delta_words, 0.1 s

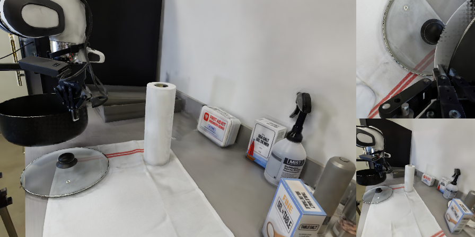R -291 268 586, -2 100 -1, -92 -1 38, 4. Camera 448, 4 39 92, 100 -9 0

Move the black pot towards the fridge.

R left 24 up 6 away 36 tipaway 1 cw 7 tipright 1 close 4
